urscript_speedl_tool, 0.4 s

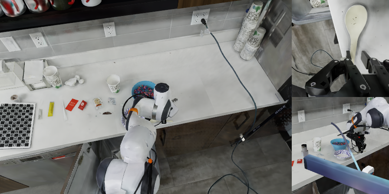R 112 1193 585, 9 100 -1, 3 1 100, 29. Camera 1206, 0 85 53, 100 0 0

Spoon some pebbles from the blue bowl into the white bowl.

speedl(in_tool([0.001, 0.001, 0.000, 0.00, 0.00, 0.01]), a=5)
rq_move(255)
